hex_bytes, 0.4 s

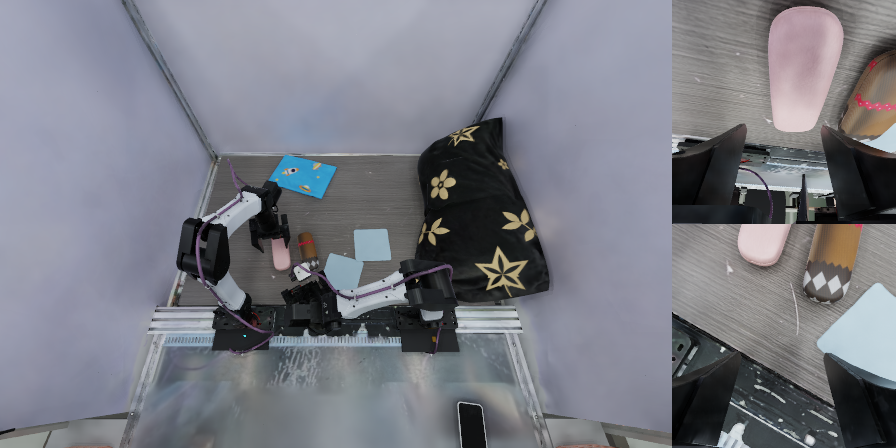R -106 878 252, -39 58 71, 87 -2 49, 89. L -235 882 420, -1 100 -4, 97 2 23, 81. Camera 954, -1 87 50, 100 1 0

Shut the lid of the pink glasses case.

8087FF8058028078090127ED7ED7677D383980114B
